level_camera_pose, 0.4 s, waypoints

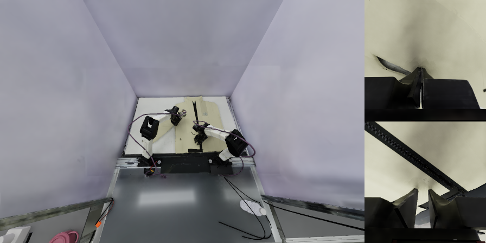R 131 920 316, 1 100 0, 66 -1 -75, 18. L -67 934 517, 34 92 18, 62 -8 -78, 0. Camera 959, -1 86 51, 100 1 0
R533730329501600500566499425018 L483733379534592518562492422000

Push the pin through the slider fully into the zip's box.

R533733327500600499565499424018 L481736381529593521563498423000
